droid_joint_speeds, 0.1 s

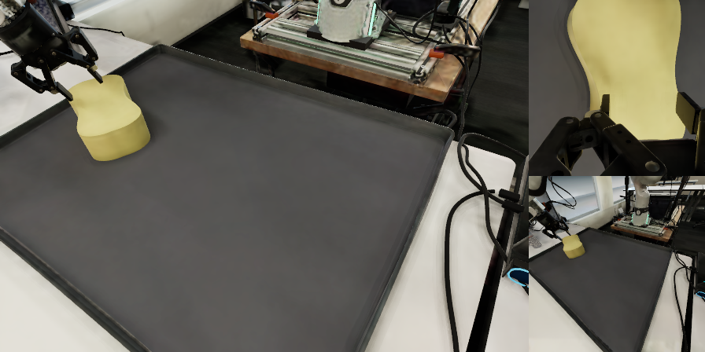R joints -21 48 -5 -72 1 102 -81, 598 -281 112, -32 8 -95, -79 53 31, 66. Camera 879 367 465, -54 -42 -72, -56 82 -6

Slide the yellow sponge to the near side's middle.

[-0.02, 0.06, 0.03, 0.06, -0.02, -0.01, -0.11, 0.26]
